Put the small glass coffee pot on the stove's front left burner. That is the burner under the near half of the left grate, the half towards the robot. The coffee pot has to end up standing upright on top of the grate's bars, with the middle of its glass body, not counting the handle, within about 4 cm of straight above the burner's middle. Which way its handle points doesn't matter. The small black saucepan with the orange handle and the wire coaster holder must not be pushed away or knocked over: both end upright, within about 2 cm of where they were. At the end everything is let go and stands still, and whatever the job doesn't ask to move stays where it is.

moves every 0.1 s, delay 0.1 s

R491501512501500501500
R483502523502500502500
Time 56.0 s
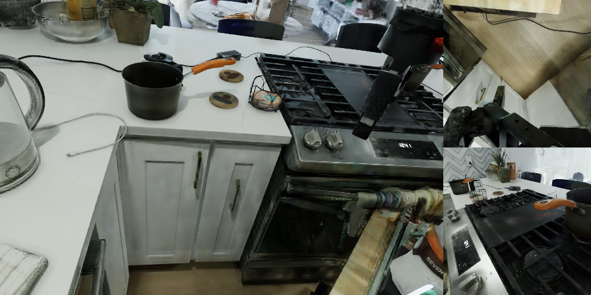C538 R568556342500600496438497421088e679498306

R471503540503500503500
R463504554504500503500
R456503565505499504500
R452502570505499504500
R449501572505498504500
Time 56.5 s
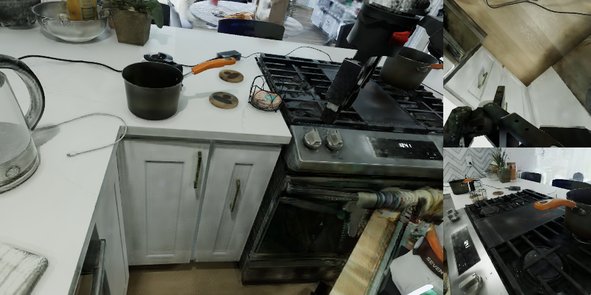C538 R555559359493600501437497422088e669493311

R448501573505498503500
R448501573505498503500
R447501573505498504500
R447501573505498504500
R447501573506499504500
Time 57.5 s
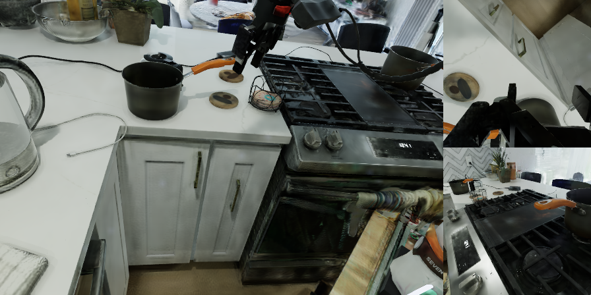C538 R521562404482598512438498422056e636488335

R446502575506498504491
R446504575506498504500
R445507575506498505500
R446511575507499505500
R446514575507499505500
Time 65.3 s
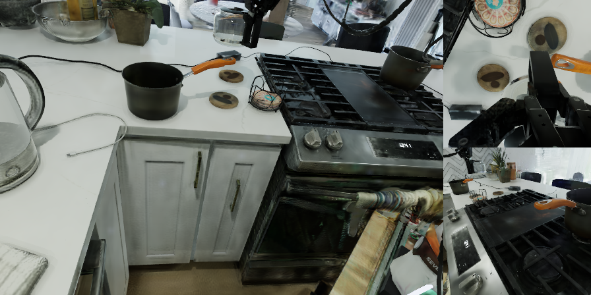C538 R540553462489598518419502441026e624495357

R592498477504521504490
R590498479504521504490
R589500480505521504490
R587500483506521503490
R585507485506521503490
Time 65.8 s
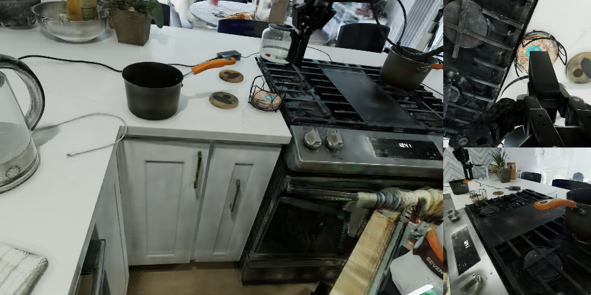C538 R574559453493598518408500462026e641488339

R582513488507521502490
R572527492507519501490
R562538495507518501490
R545544499507513501490
R531545504507509501490
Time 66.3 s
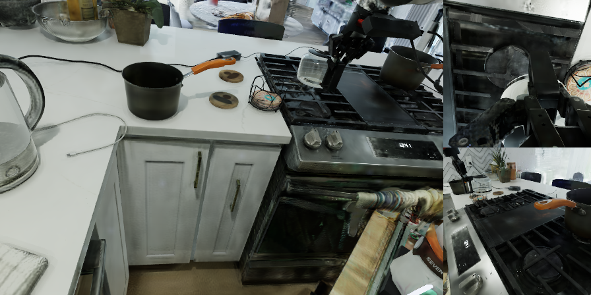C538 R601575446496598519402500482026e651487326

R518536508507505501490
R511527512507503501490
R506513516507503500490
R504505519507503500490
R503499519505503499490
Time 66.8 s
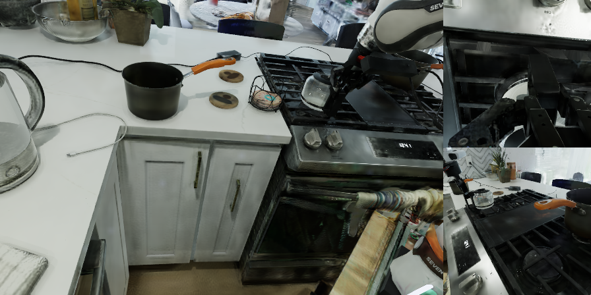C538 R606590443496598521401499484026e652487325

R504498518504503499490
R504497517503503499490
R504497517503503499490
R504497516503503499490
R504497516503503499490
R503497515503502499490
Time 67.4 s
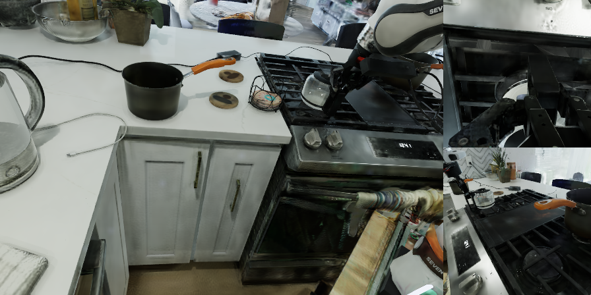C538 R607591444496597523401499485026e651487325

R501496513
R499496510
R498495507
R498495505
R498495503
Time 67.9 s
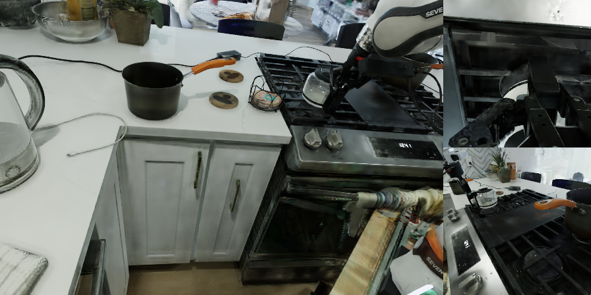C538 R607591448497597525401500487026e651487327

R498495501
R498495500
R499495499
R499496498
R499496498
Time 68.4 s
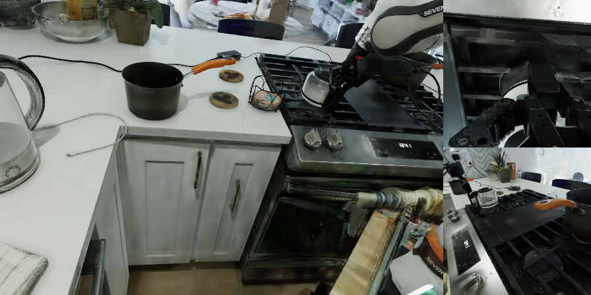C538 R607591448497597525401500487026e650487328

R499497497
R499497497
R499498497
R499498497
R499499497
R500500497
R500501497
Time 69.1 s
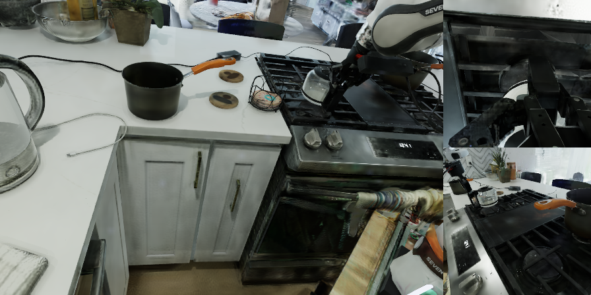C538 R607590448497597525401500487026e651487327

R500501497
R500501498
R500501498
hold
hold
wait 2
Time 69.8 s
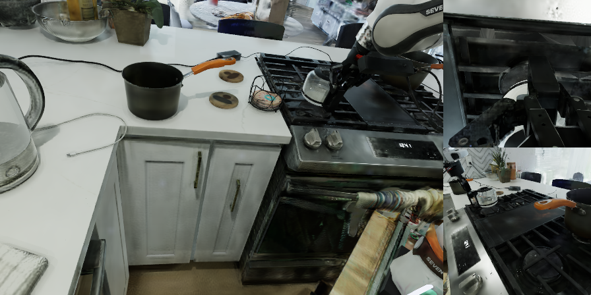C538 R607590448497597525401500486026e651487327

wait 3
R500502501
R500504501
R500505501
R499504502
R499503502500500500533
R499502503501500500533
R499502503501500500533
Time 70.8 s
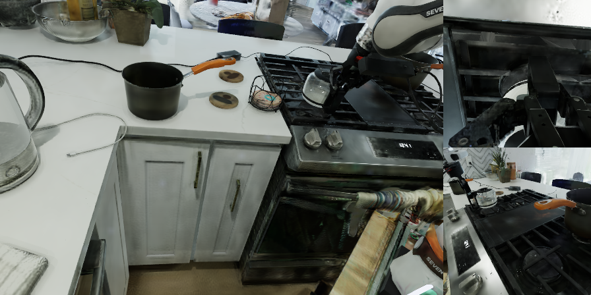C538 R607590447497597525401500486040e651487327

R499502503500500500524
R499504503500500500514
R499504502500500500505
R500504502
R500504502
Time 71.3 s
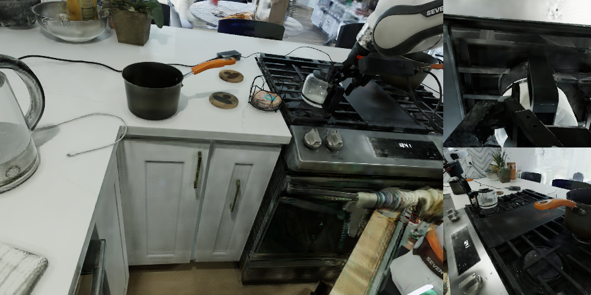C538 R607590447497597525401500486058e651487327

R500504501
R500503501
hold
hold
hold
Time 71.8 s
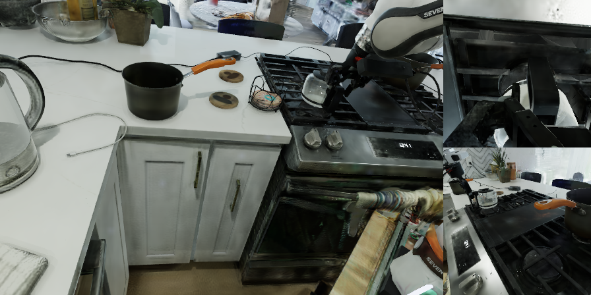C538 R607591448497597525401500486058e651487327

R501488498
R501478495
R502462492
R502449487
R502440485
R502437484
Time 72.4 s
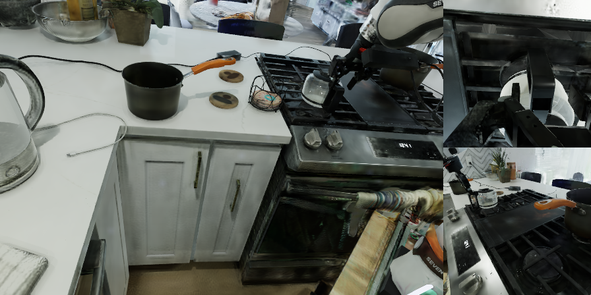C538 R607581447497596526401500487058e653488323

R502444486
R501452487
R500469489
R499483491
R499493492
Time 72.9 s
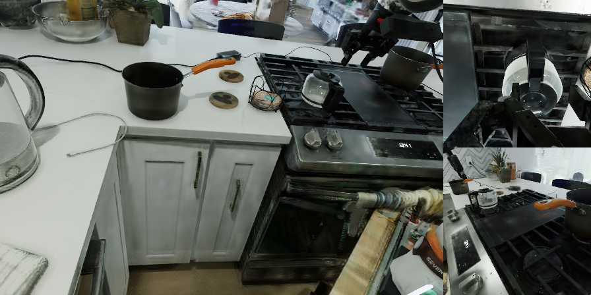C538 R608565445497596527401500487058e656489317

R499497493
R499497495
R499497496
R499497498
R499498498
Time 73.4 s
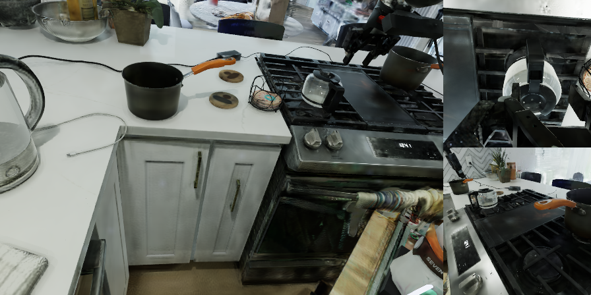C538 R608564444498597525401501487058e656489317

hold
hold
hold
hold
hold
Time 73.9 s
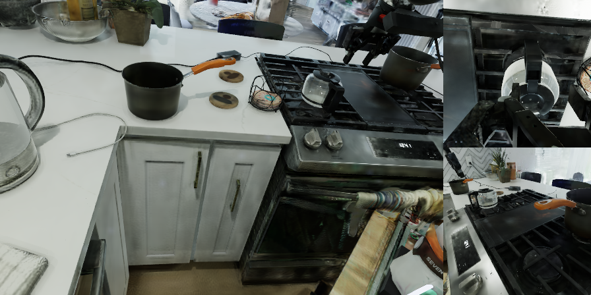C538 R607564443497597525401500486058e656489316

hold
hold
hold
hold
hold
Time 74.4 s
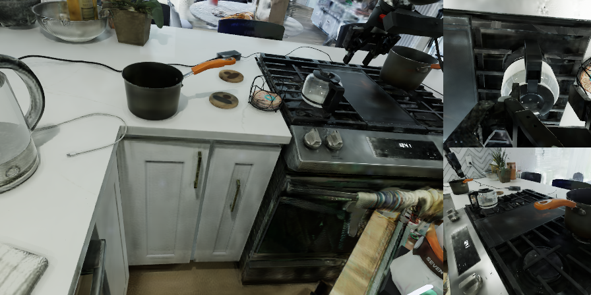C538 R607564443497597525401500486058e656489316

hold
hold
hold
hold
hold
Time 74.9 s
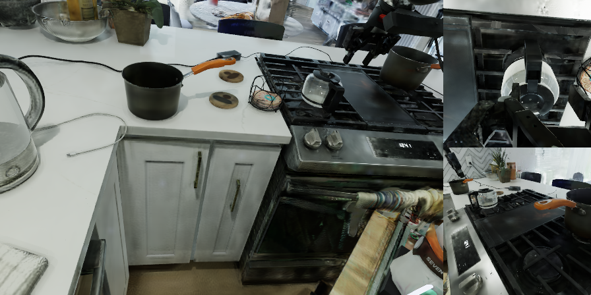C538 R607564443497597525401500486058e656489316

done
